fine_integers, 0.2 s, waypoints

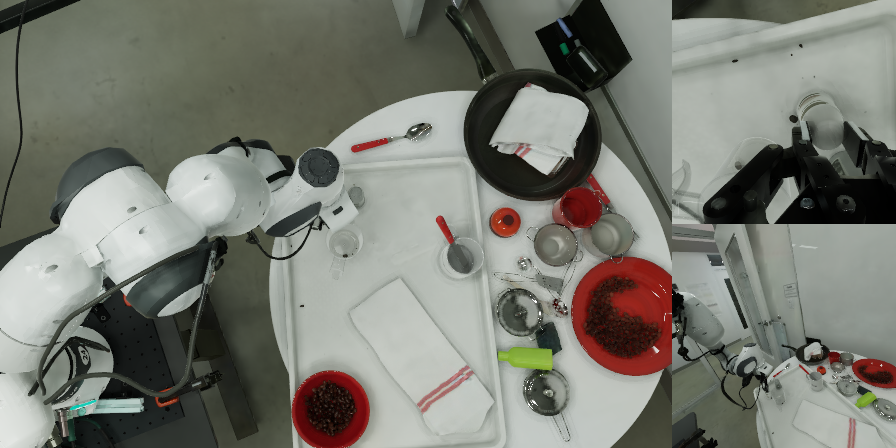R 543 138 70, -1 0 -100, 51 86 0, 30. Camera 465 -135 1461, 7 16 -98, 93 -38 0
54267,13838,7033,-8349,-30234,15,3023

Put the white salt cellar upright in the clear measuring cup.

54165,13783,8713,-8314,-30241,18,31
